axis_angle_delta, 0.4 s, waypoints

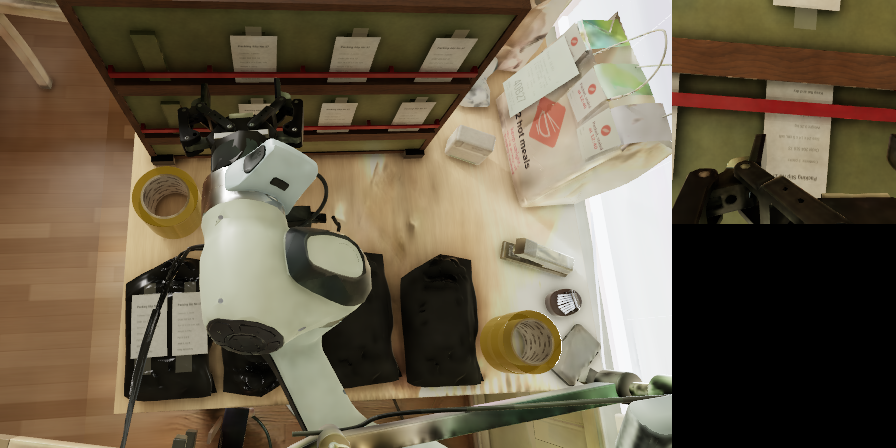R 795 -14 334, 92 21 -32, -25 97 -8, 88. Camera 469 -108 899, 28 -9 -96, 14 -98 13

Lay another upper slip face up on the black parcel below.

position: 3.5 -1.1 0.6; rotation: 0.74 -0.65 -0.18 8.3; gripper: 8.8
